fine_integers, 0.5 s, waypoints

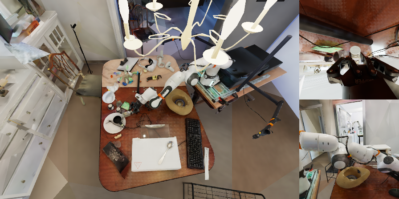R 911 -47 40, 80 8 -60, -7 100 3, 40. Camera 991 578 1195, -24 -49 -84, -90 43 0
91062,-4688,4029,-677,22088,711,3980

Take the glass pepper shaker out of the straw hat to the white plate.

91171,-4691,4178,-701,22018,676,5727
